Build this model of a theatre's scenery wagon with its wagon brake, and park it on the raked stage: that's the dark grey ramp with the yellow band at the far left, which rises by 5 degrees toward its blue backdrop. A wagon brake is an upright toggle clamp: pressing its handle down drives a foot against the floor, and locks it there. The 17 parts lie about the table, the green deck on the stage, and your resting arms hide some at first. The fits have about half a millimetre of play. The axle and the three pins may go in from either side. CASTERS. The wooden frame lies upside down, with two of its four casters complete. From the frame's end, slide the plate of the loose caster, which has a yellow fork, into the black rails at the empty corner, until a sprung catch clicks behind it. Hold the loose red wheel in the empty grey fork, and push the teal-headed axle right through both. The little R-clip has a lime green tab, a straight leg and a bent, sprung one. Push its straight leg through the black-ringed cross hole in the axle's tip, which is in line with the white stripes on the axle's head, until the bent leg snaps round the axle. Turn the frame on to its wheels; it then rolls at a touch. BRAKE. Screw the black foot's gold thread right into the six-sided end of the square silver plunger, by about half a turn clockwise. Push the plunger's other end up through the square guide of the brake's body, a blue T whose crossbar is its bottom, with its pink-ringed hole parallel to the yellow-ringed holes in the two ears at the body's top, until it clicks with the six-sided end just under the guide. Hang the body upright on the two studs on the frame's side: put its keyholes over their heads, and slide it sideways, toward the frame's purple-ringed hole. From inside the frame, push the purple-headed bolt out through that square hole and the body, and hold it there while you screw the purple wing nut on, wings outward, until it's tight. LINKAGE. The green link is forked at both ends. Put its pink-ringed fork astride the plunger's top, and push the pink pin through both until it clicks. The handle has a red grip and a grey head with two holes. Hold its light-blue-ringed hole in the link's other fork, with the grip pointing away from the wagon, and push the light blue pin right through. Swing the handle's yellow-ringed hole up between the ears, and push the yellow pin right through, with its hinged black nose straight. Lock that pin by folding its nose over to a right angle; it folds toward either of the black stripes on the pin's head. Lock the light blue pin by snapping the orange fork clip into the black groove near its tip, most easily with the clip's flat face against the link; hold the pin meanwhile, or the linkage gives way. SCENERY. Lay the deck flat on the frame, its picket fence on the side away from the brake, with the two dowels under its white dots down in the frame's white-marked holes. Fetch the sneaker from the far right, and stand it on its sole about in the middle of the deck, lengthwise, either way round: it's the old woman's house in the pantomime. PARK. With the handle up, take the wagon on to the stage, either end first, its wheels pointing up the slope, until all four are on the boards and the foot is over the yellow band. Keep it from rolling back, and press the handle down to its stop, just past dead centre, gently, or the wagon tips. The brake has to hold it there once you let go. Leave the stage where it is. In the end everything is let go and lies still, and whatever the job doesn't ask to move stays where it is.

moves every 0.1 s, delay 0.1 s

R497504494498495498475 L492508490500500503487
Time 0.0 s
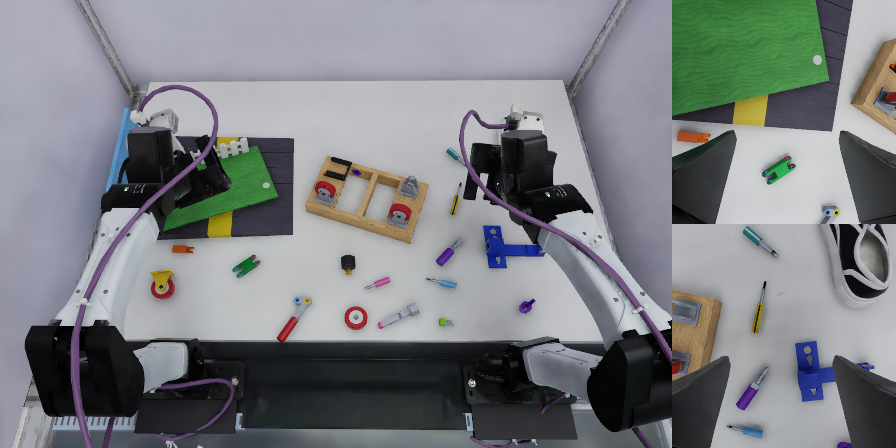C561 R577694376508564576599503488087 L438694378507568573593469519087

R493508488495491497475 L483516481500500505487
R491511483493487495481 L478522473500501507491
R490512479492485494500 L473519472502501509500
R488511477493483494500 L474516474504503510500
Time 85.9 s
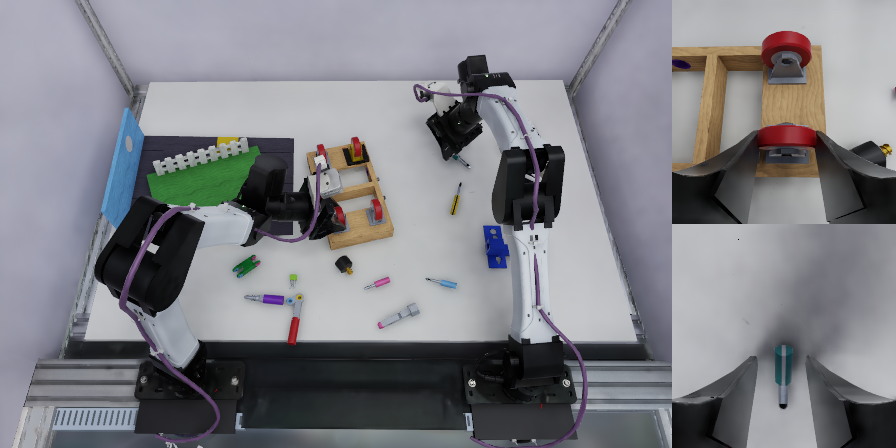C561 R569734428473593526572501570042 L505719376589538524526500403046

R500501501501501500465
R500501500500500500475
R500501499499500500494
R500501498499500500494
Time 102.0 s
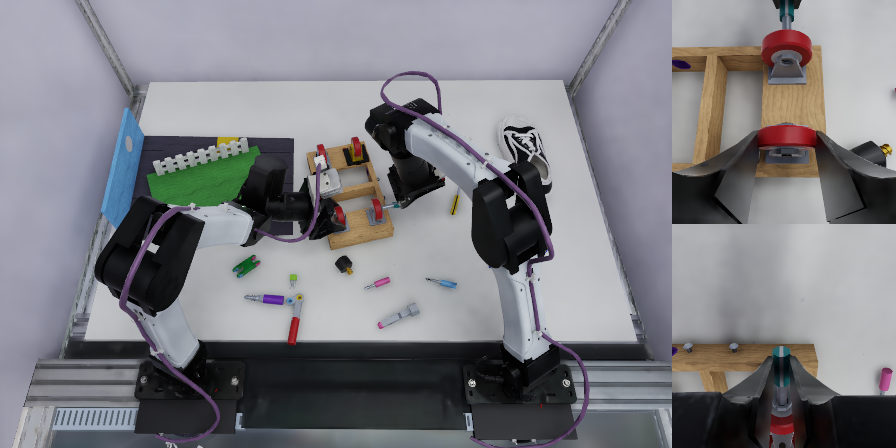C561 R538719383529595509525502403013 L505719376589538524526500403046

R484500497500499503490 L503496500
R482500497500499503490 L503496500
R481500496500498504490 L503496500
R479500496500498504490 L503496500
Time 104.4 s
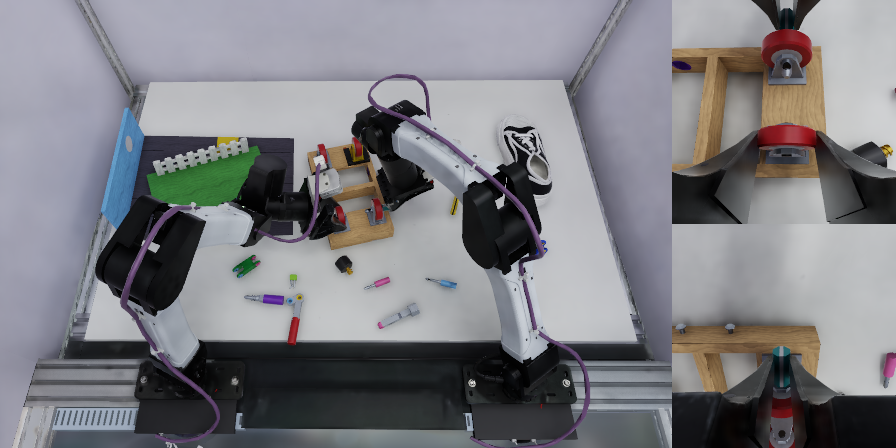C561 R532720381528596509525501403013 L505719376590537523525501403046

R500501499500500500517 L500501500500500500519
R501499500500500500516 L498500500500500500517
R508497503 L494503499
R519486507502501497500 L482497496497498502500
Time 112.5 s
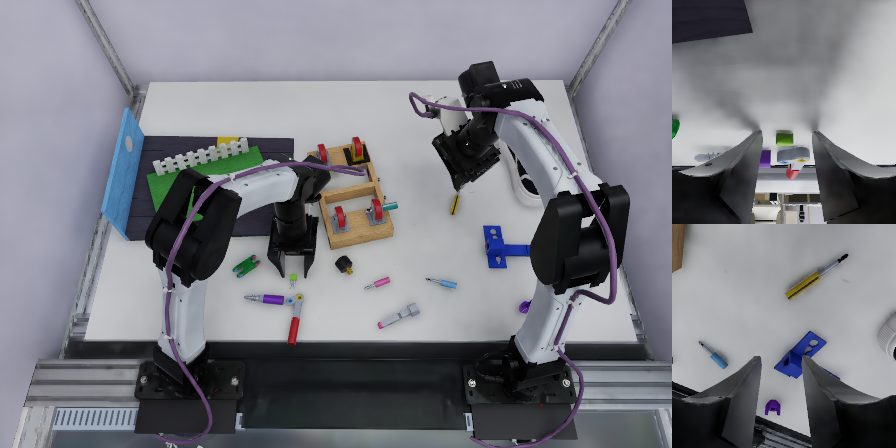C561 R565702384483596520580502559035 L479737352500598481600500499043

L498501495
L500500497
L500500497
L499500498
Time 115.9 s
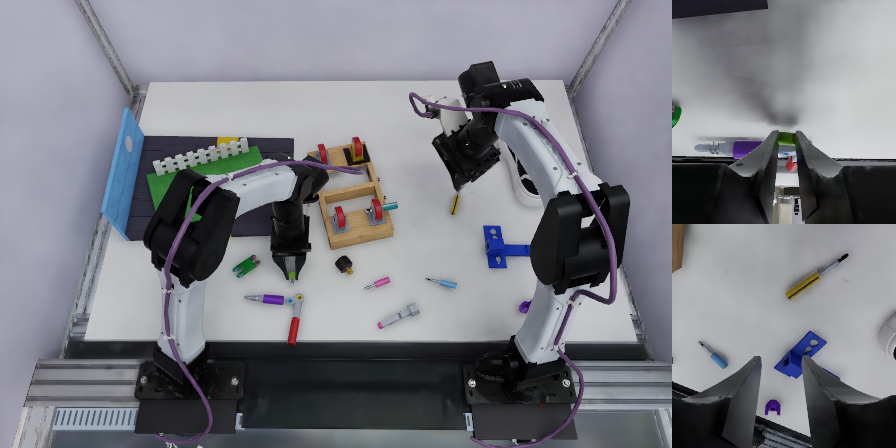C561 R565702384483596520580502559035 L478733351500598479600500500015

L517449512515514487490
L519452511516516487490
L520458511516517487490
L521463512516517486490
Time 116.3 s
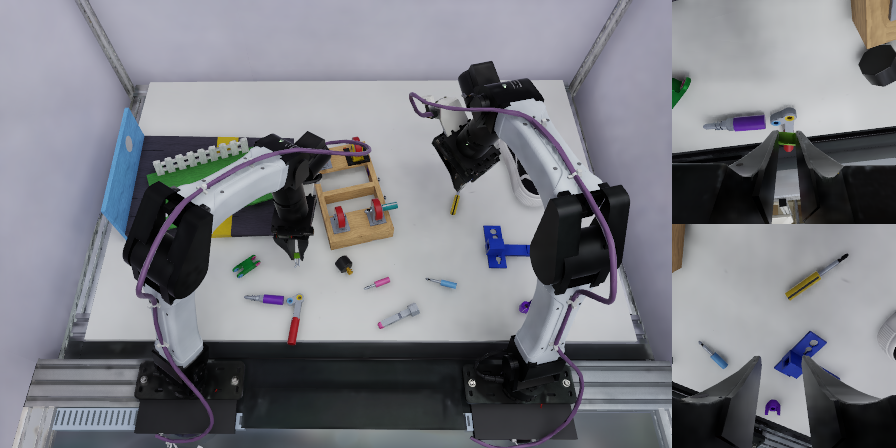C561 R565702384483596520580502559035 L483717355510599495599490486015

L523465513516518485490
L525466516517518484490
L528468518519518483490
L530470520520519482490
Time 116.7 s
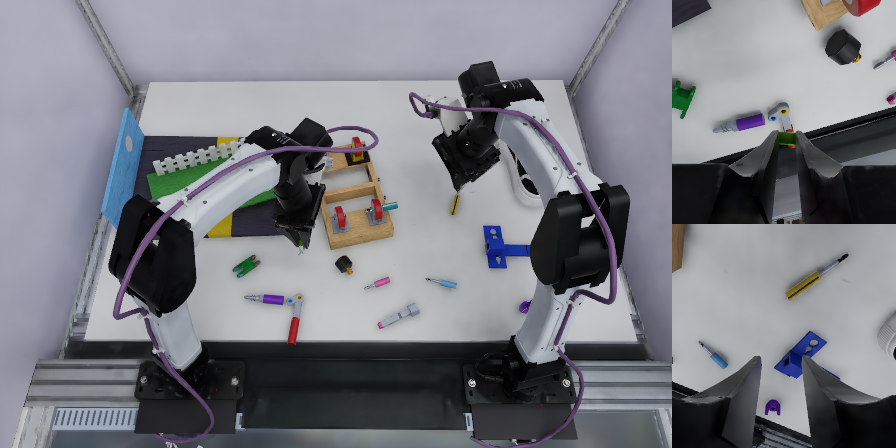C561 R565702384483596520580502559035 L486710357518598504595484472015

L532472521521519481490
L534473523521519480490
L535475523522519479490
L535478523522520479490
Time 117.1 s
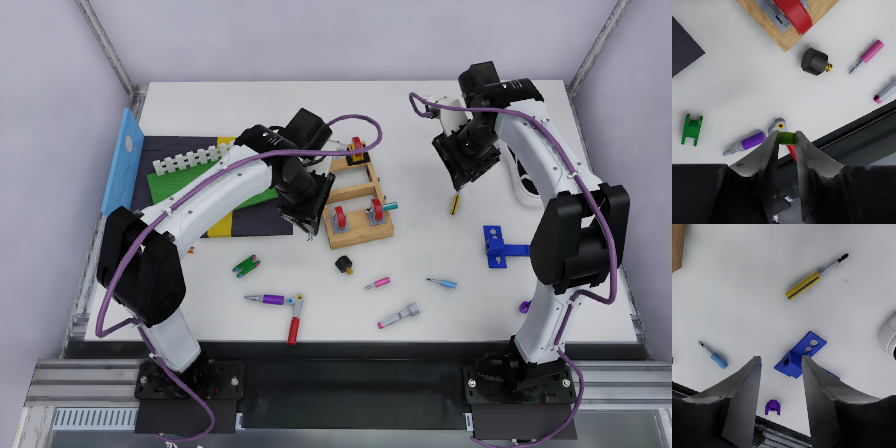C561 R565702384483596520580502559035 L492702362533593517585478452015

L535482521522520479490
L534486520521520480490
L535490520522520480490
L535490521522520479490
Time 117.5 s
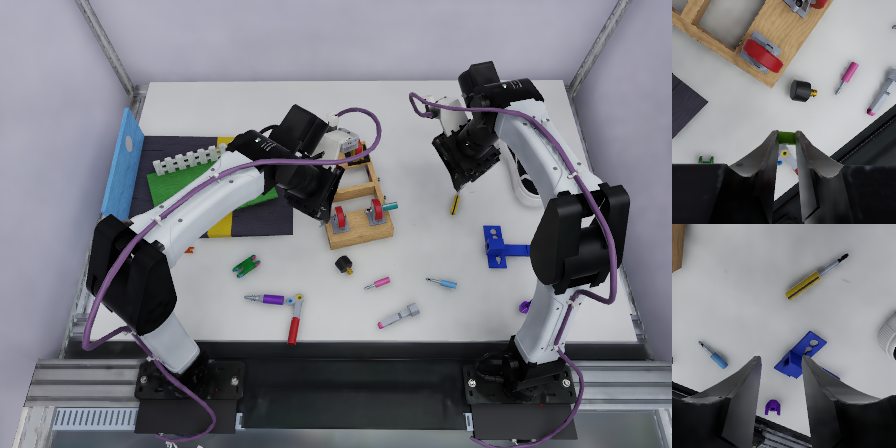C561 R565702384483596520580502559035 L498699367548584525573477436015

L535491522523521478490
L536489523524521478490
L536490523525521477490
L535492524525520477490
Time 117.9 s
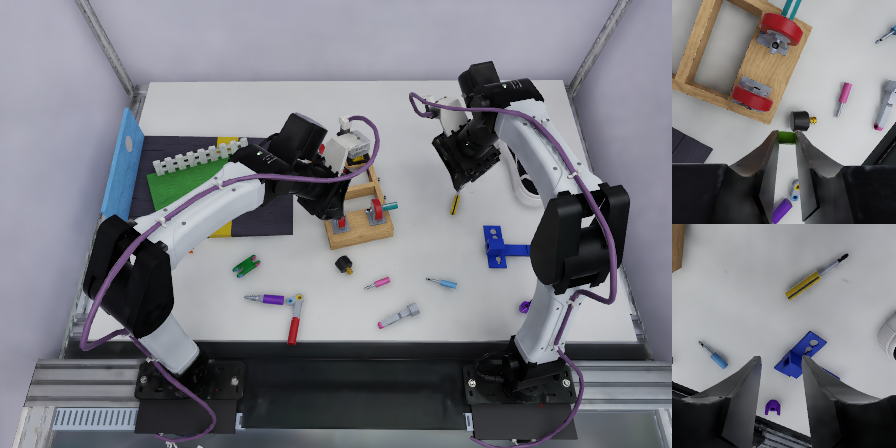C561 R565702384483596520580502559035 L504701369561575526560478423015

L534495524525520477490
L534497524525520477490
L533500523525520478490
L530504521522518480490
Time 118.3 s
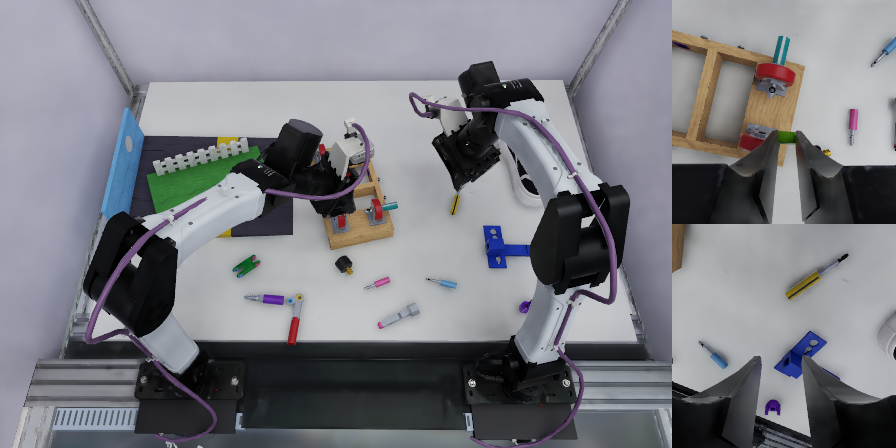C561 R565702384483596520580502559035 L512703375577557527542487410015

L526503517519516482490
L520496513516512486490
L516495510513510488490
L512497507511508490490
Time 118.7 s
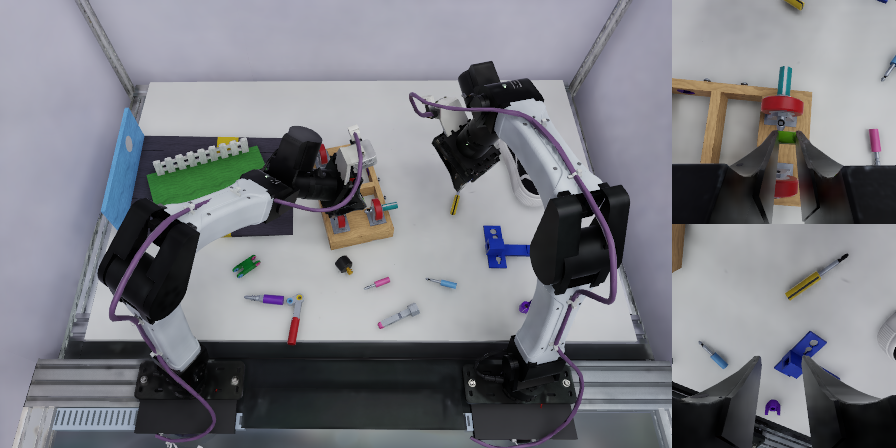C561 R565702384483596520580502559035 L516705378585546525531494405015

L510503506509507491490
L508507504507506493490
L506508503506505494490
L505507503505505494490
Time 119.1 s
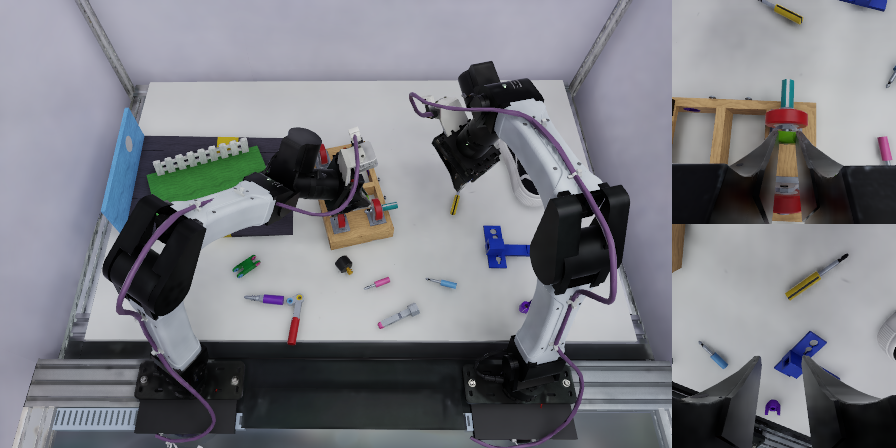C561 R565702384483596520580502559035 L518706379587543524528497404015

L504506502504504494490
L504505502503503495490
L503504501503503496490
L504502501503503496490
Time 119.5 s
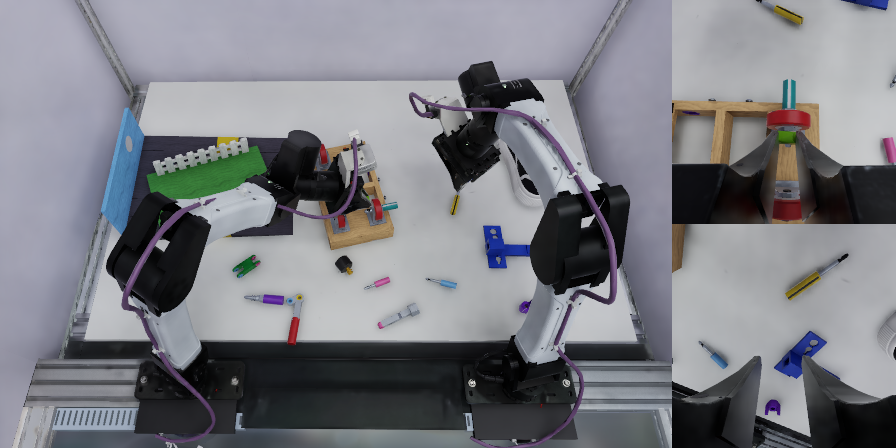C561 R565702384483596520580502559035 L518708380588541524527498404015

L503502500503503496490
L503502500503503496490
L503502500503503496490
L503501501503502496490
L503499502503502497490
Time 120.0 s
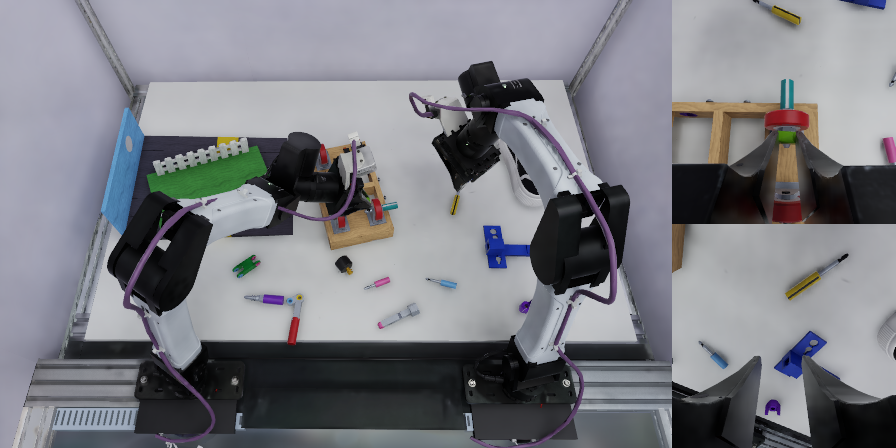C561 R565702384483596520580502559035 L518710379589540522525498403015

L503495503503501497490
L502494503502501498490
L501496502
L500498501
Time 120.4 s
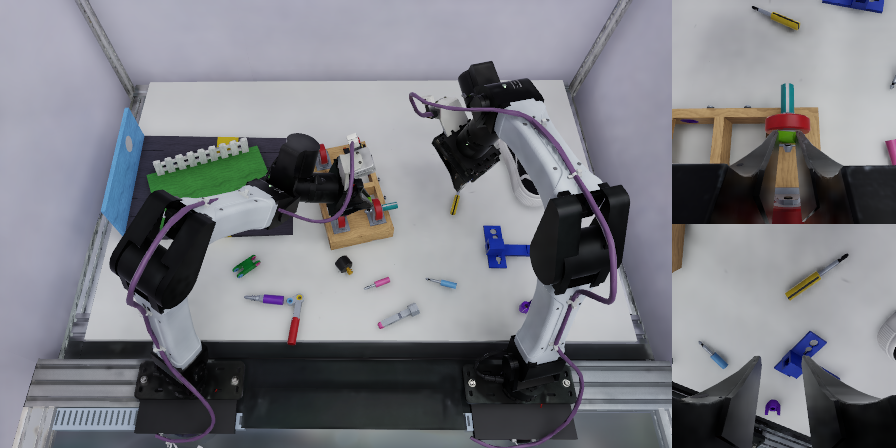C561 R565702384483596520580502559035 L519709380590537522524500403015

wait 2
L500501501501499500490
L500503501
L500505502502499501490
L499508501
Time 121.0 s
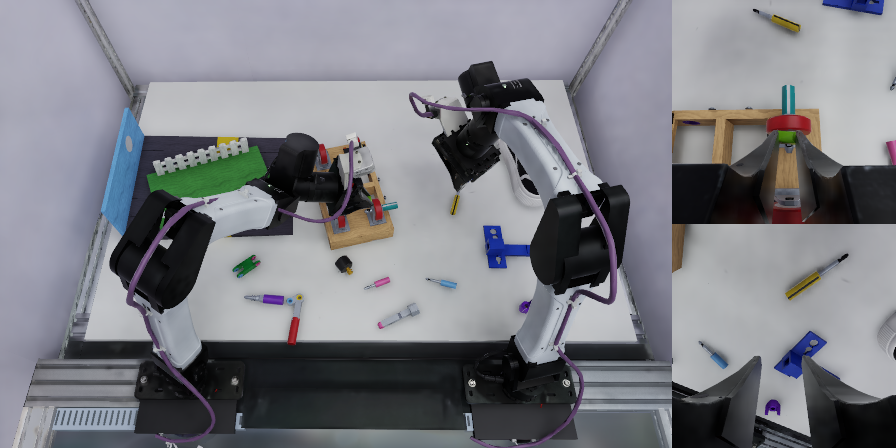C561 R565702384483596520580502559035 L519708380590536522524501403015

L499509500
L498507500
L498506500
L499505500
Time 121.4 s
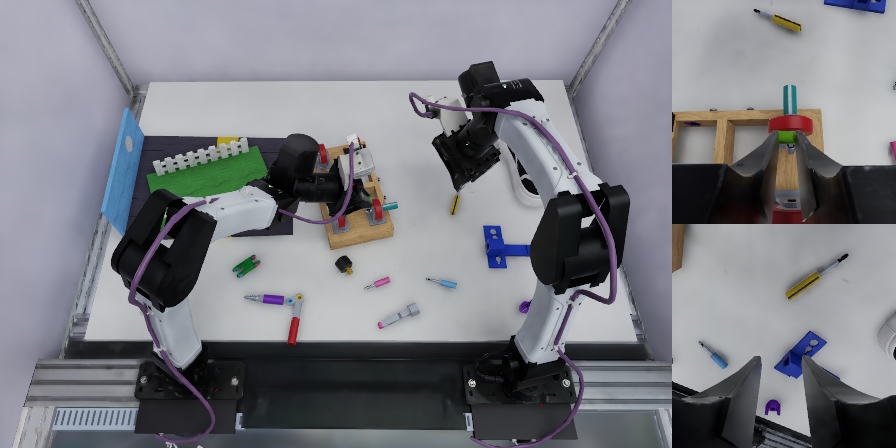C561 R565702384483596520580502559035 L519709380590536522523501403015

L498505500
L498505500
L498505500
L499504500
L499503501
hold
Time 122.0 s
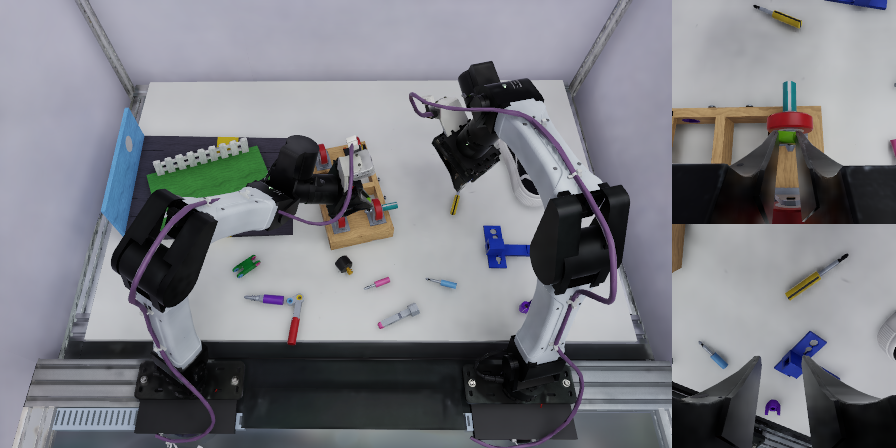C561 R565702384483596520580502559035 L519710380590537523524501403015

hold
hold
hold
hold
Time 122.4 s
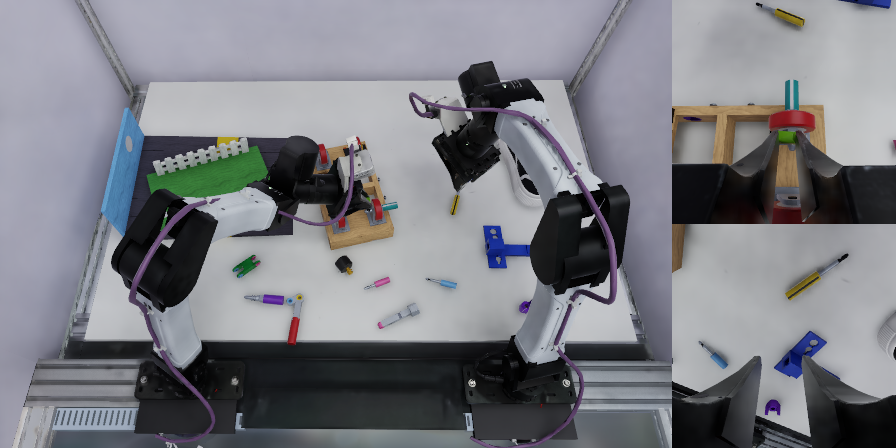C561 R565702384483596520580502559035 L519710380590538524525502403015

L501501499
L501502499
L501503499
L501503500
L501503501
L501502501
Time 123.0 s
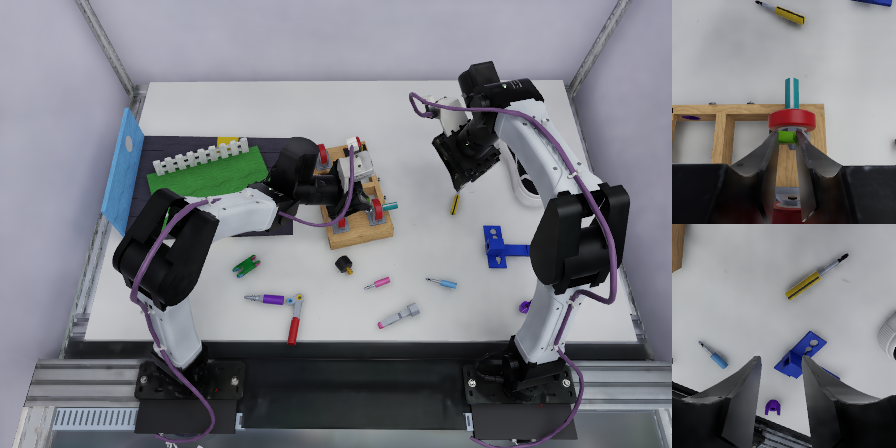C561 R565702384483596520580502559035 L519711380590538524525502403014

L500502501
L500502500
L500502500
L500502500
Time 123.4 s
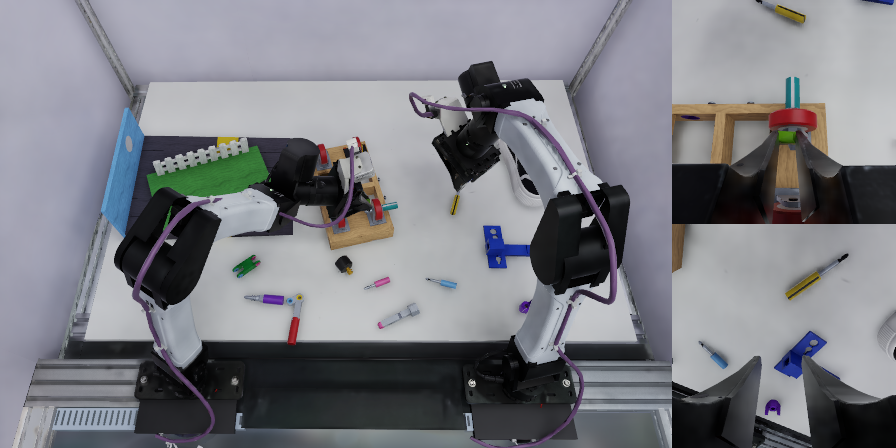C561 R565702384483596520580502559035 L519712380590538524525502403014

hold
hold
hold
hold
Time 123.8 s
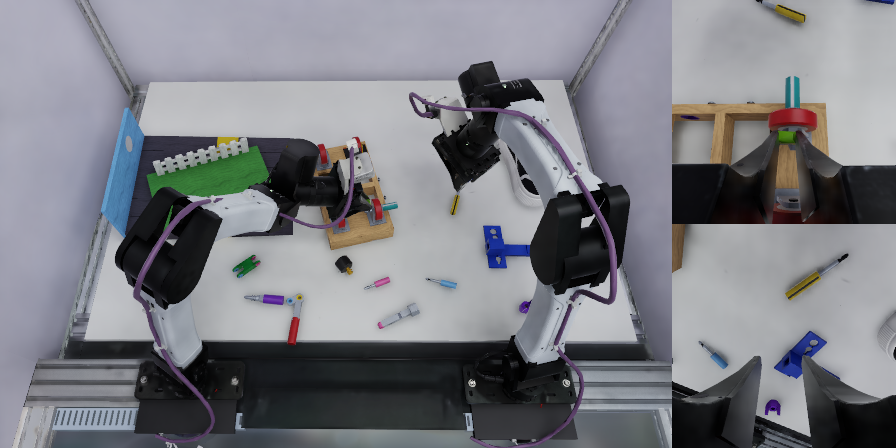C561 R565702384483596520580502559035 L519712380590537524525502403014

L500502499
L500503499
L500503499499500500490
L500504499498500500490
L500505498
L500506497496500500490
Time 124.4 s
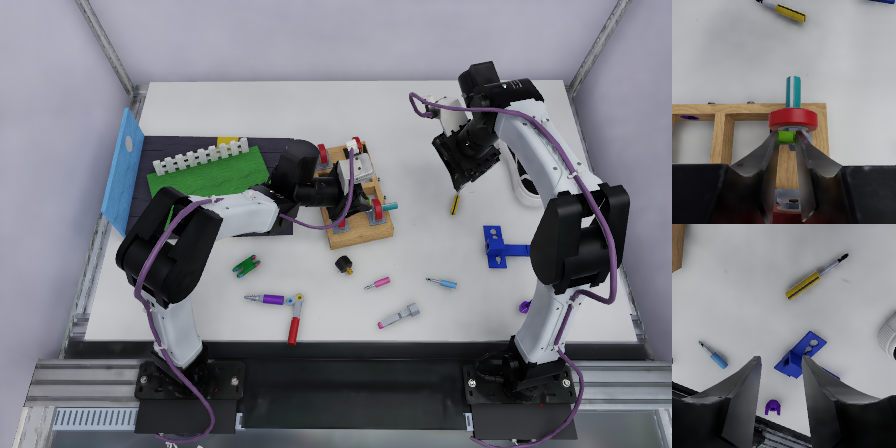C561 R565702384483596520580502559035 L519713381590537524525502403014

L499508496496500501490
L497510496495500502490
L497512495495500502490
L496514494494499503490
L496517493493499503490
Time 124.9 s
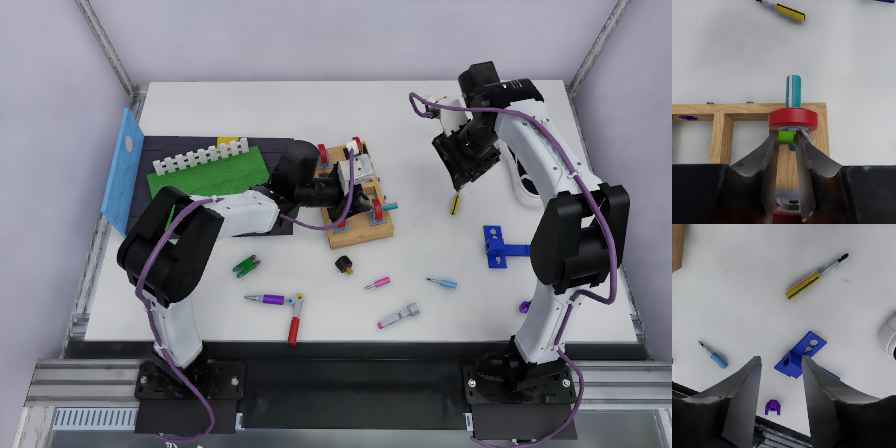C561 R565702384483596520580502559035 L519713381590537524525502403014

L495520492492499504490
L493522492492499505490
L493525491491499505490
L493526491490499506490
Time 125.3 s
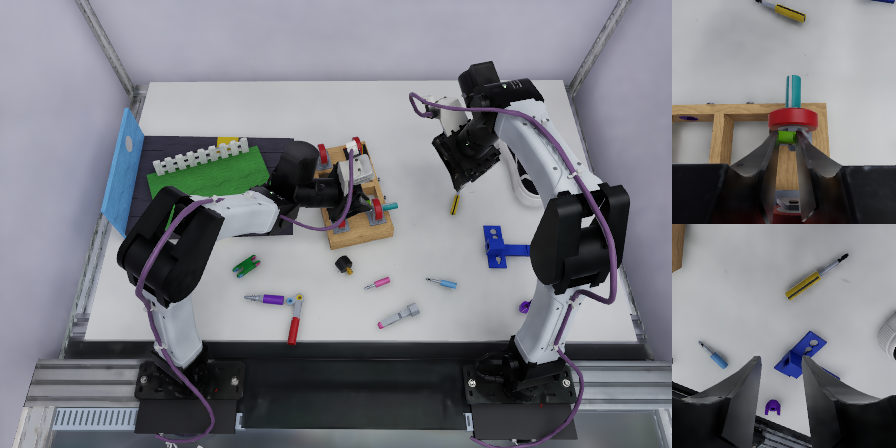C561 R565702384483596520580502559035 L519713380590537524525503403014

L492526490490499506490
L492526490490498506490
L492528490490498506490
L492528489489498507490
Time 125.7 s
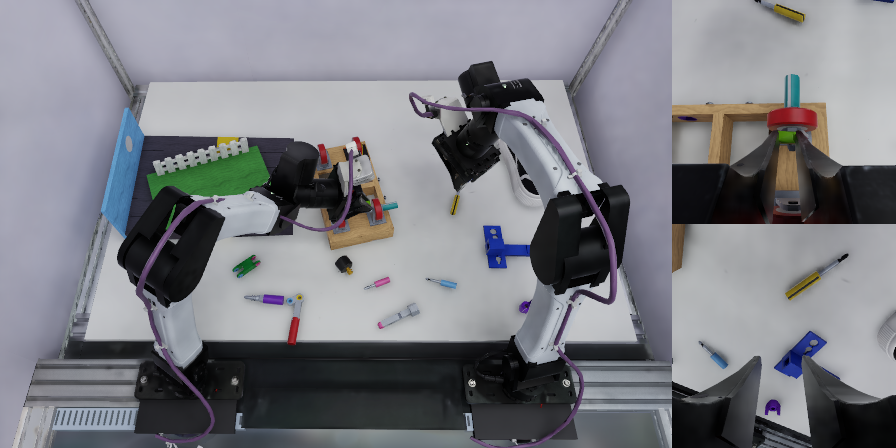C561 R565702384483596520580502559035 L519714380590536524524503403014

L491530489489498507490
L490531489488498507490
L490532489488498508490
L489533489488498508490
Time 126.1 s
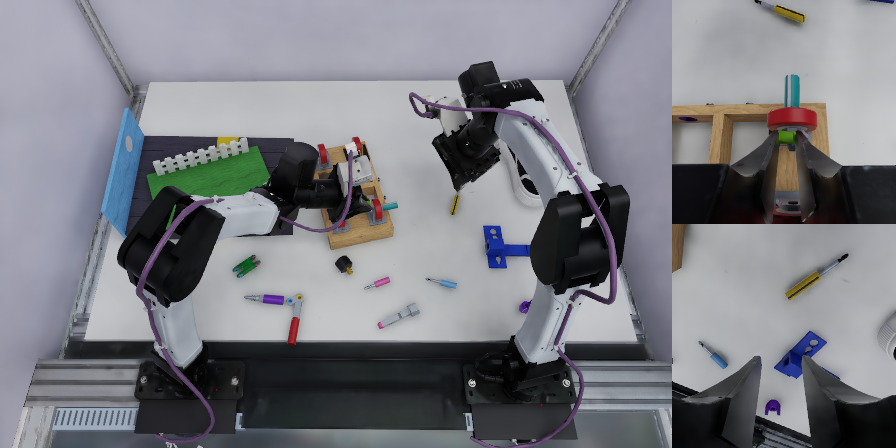C561 R565702384483596520580502559035 L519714380590536524524503403014

L490534488488498508490
L489535488487498508490
L489536487487498508490
L489537487487498509490
L489538486486498509490
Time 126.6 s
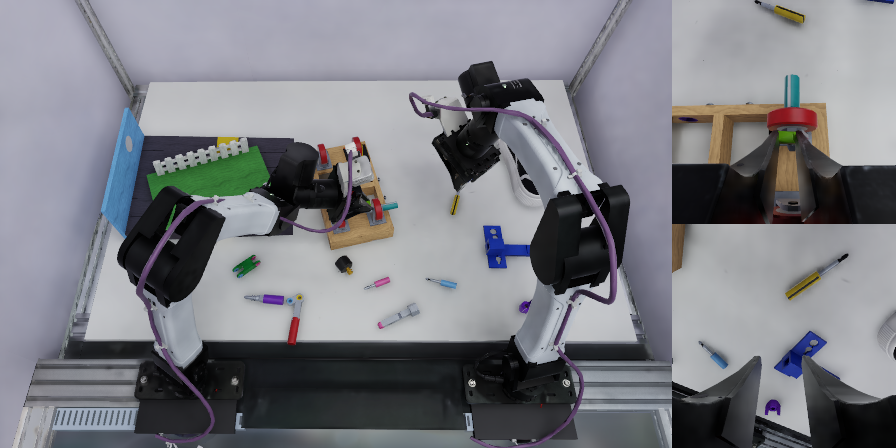C561 R565702384483596520580502559035 L519714380590536524524503403014

L500500500500500500490
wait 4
R495502500503494503500 L500500499498500500490
R490505500507488506500 L500499499497501500490
R486507499511482509500 L500498499497501500490
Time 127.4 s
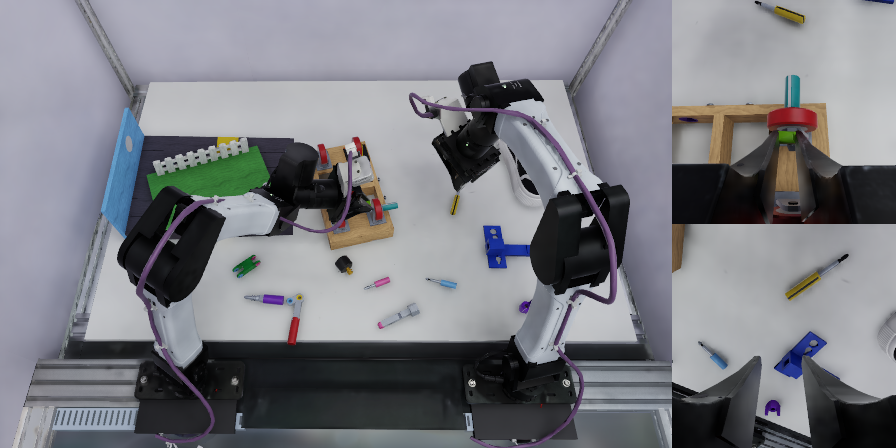C561 R565704384482597519579503561035 L519714380590535524524503403014

R482502501515478512500 L500497499496502500490
R479495506518476515500 L500497499496502500490
R477493509520475516500 L500497499496502500490
R477495509519475516500 L500497499496502500490
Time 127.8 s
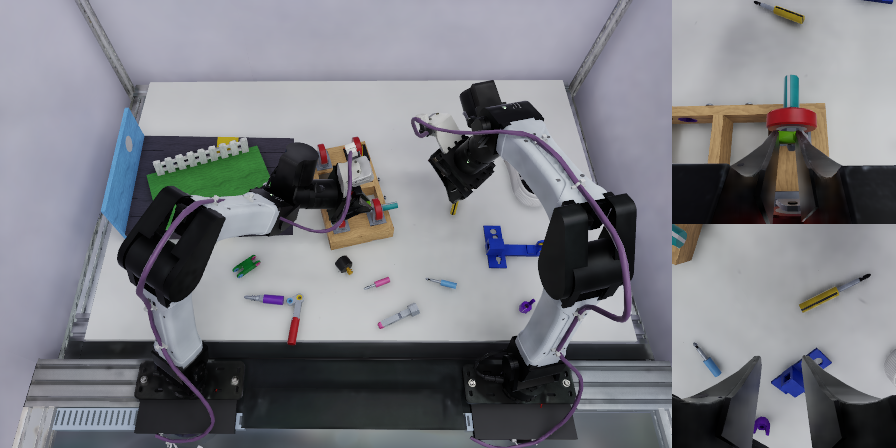C561 R561708382469592523567504574035 L519714380591535523524503403014

R478497508519475516500 L500497500496501500490
R478496509519475516500 L500497500497501500490
R478495509519475517500 L500497500
R477494508520475517500 L501497499
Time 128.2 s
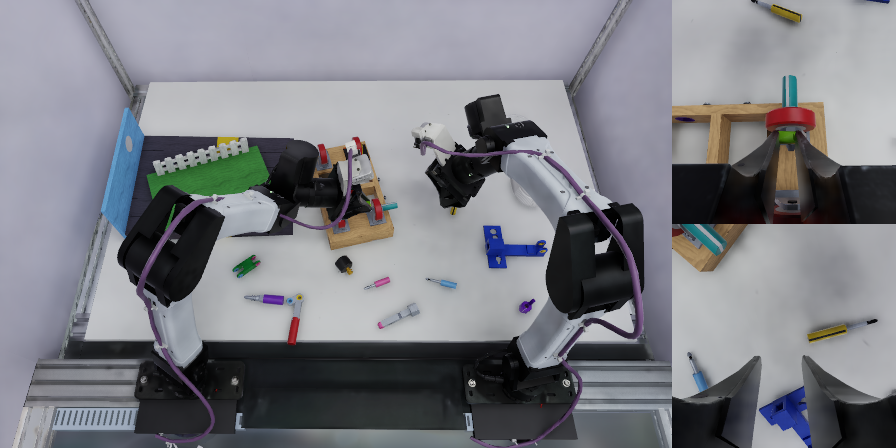C561 R557711381455586524552503585035 L519714380591537522523501403014

R477494507520475517500 L501498499
R477493506520474517500 L501498500
R476492506520474517500 L501498500
R476491505520474518500 L501498500
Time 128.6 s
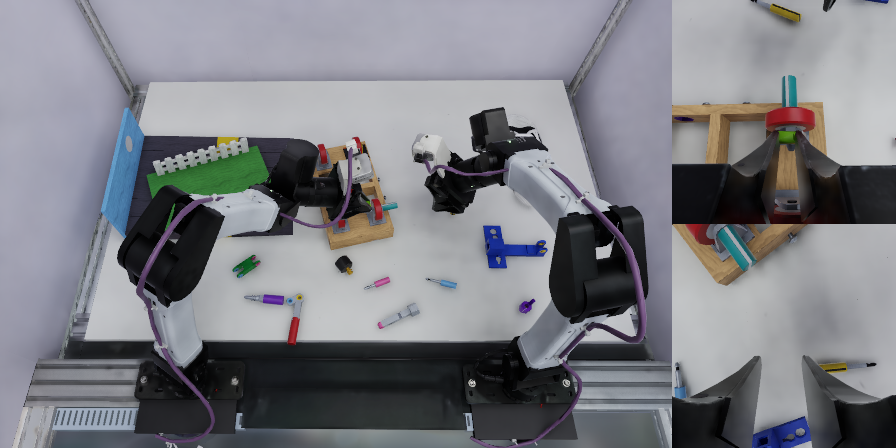C561 R553714381440577523533498594035 L519713380590537521523500403014

R477494503520474518500 L501498500
R477495502519474518500
R477497501518474517500
R477500500517474517500
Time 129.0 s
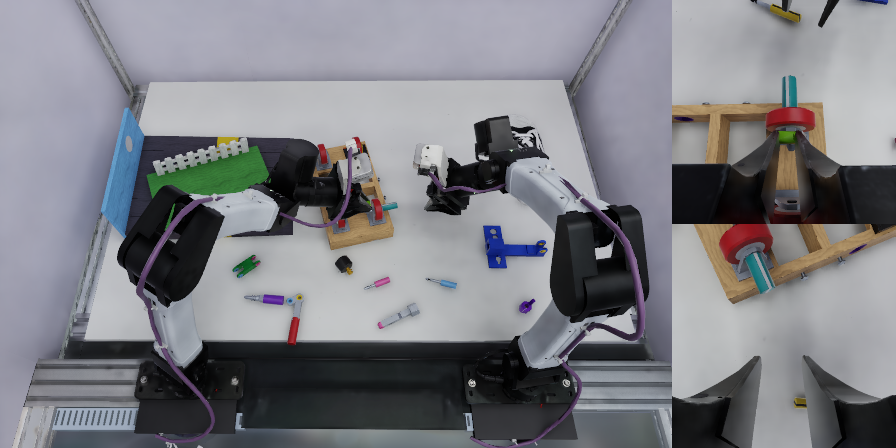C561 R548714382426565519514487598035 L519713380591537521523500403014

R477503498516474517500
R479503497515476517500
R482500497514478516500
R484498496512481515500
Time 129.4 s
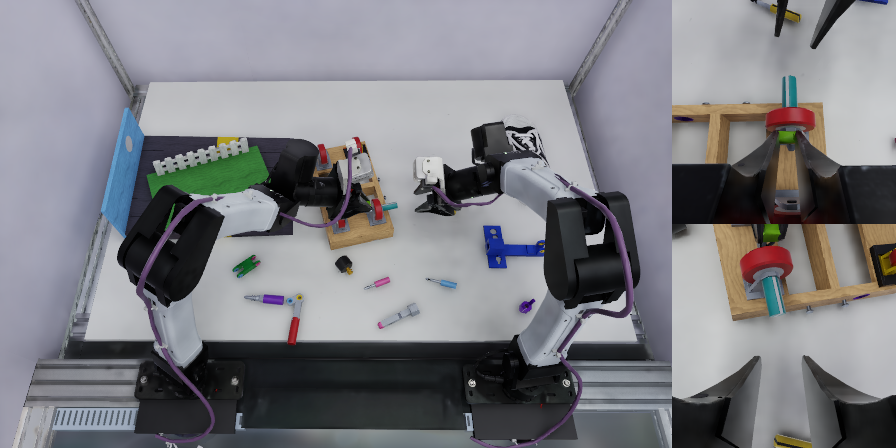C561 R542717382416554509495475597035 L519713380591537521523500403014

R486496496511482514500
R486495496510484514500
R487493497509484513500
R488490500508487513500
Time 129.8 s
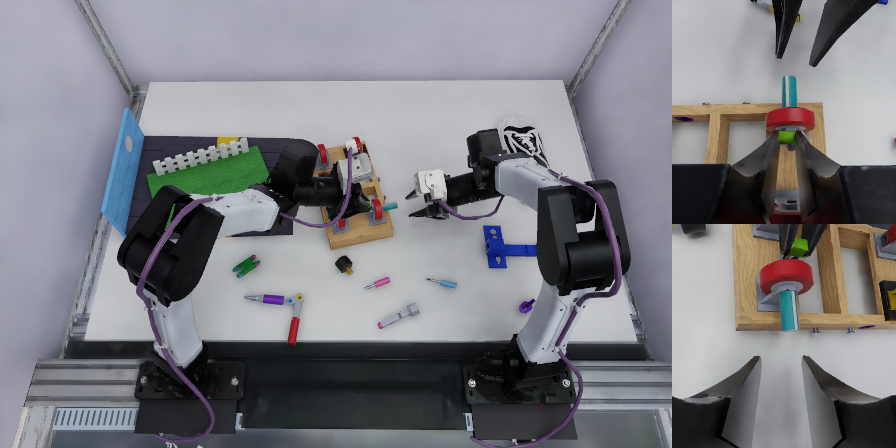C561 R539720381412547500482466592035 L519713380591537521523500403014

R491487501507490511500
R493487500504494509500
R495488499502496508500
R496488501501498507500
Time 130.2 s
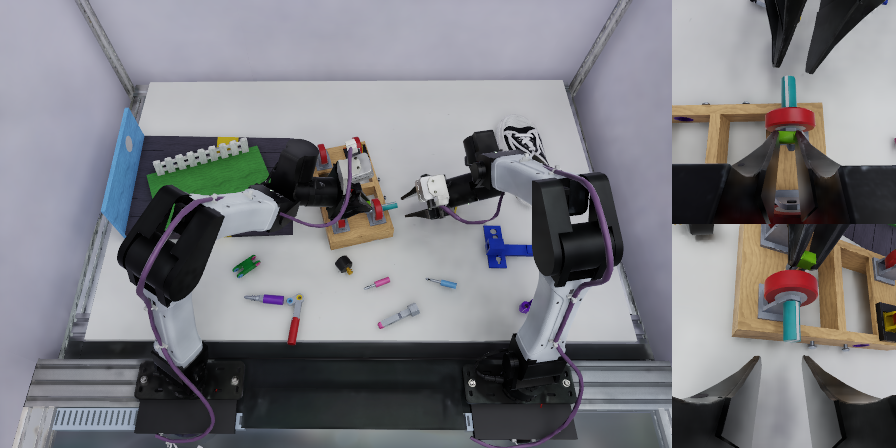C561 R537721381410543495476460588035 L519713380591537521523500403014

R497488501500498507500
R497489501499499506500
R497490501499499505500
R498494500499500504500
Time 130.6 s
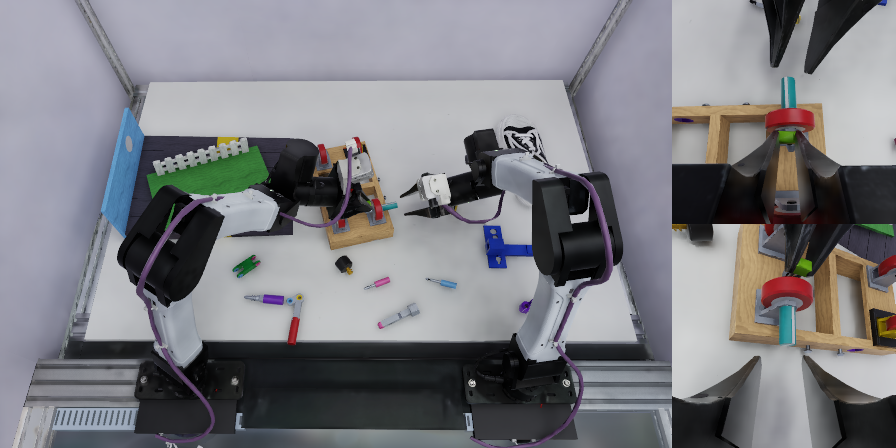C561 R537719381409540494476458588035 L519713380591536521523500403014

R499497499
hold
hold
hold
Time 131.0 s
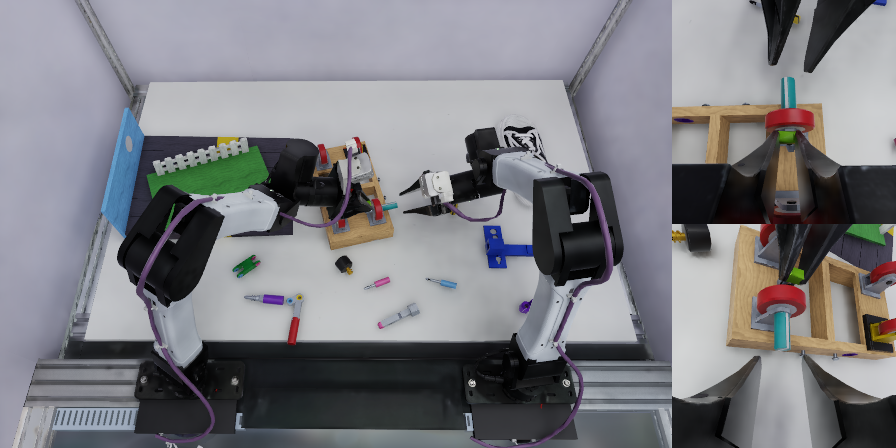C561 R536717381407537494477458588035 L519713380591536521523500403013

R500502500
R500502500
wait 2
R500502500
R500502500
R501502499
R501502499
R500502499
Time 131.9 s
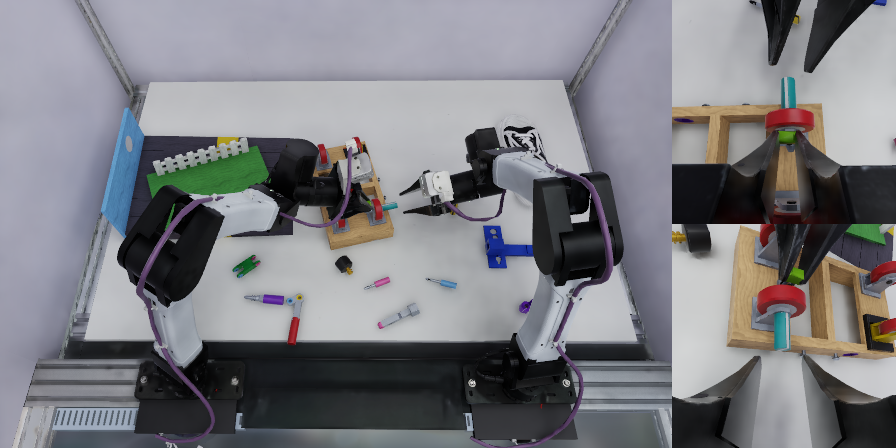C561 R536717381407537494478458588035 L519713380591536521523500403014

hold
R500502499
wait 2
R499503499507499501493
R497504498514499502493
R495505497520499503494
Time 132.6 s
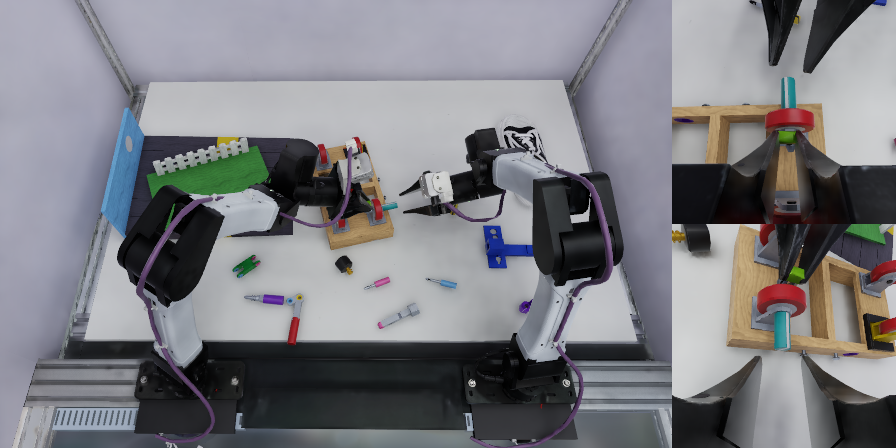C561 R537719381407537494478458588032 L519713380591536521523500403014

R493498500526499505500
R491487507530500506500
R489483511531499506500
R486482511525499505500
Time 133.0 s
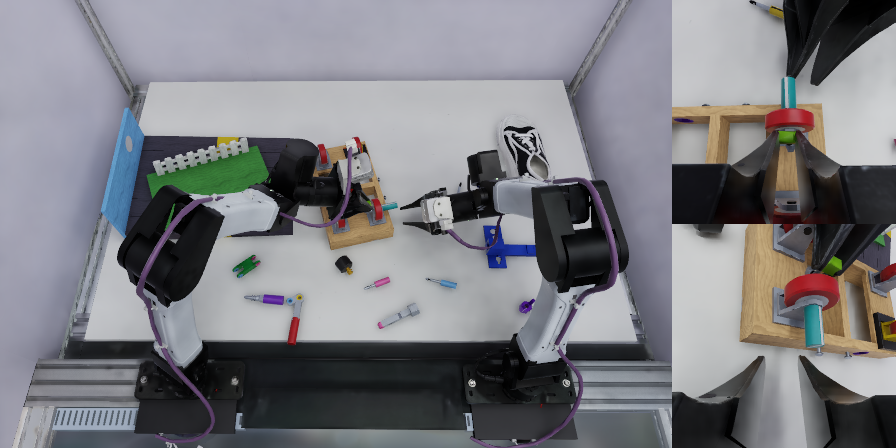C561 R537724378406535502480443579029 L519713380591536521523500403014

R484483511518498504500
R485484509513499503500
R486486508509499502500
R486489504507499502500
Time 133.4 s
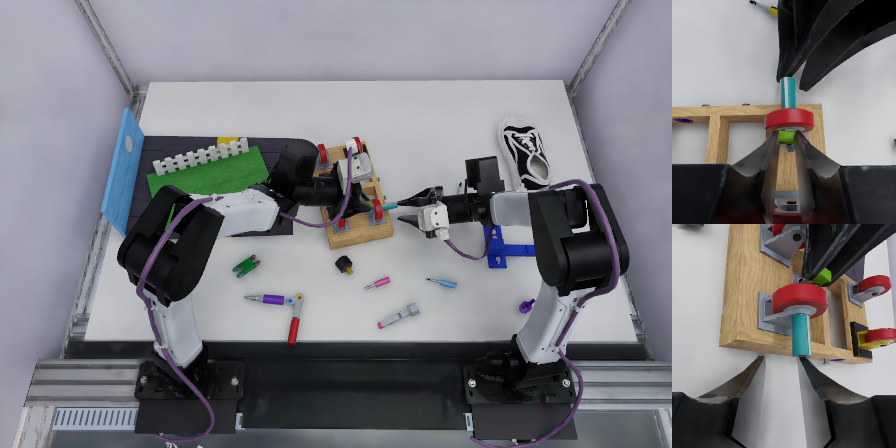C561 R534723380405532506482434573029 L519713380591536521523500403014

R484491502506498501500
R485492499505497501500
R486492497504496502500
R489493496503496502500
